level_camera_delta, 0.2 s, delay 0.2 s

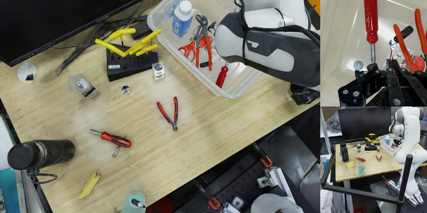R 234 659 307, 1 100 -1, -89 1 46, 6. Camera 746, 0 99 16, 100 0 0

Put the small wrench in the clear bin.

R499542497500499501495
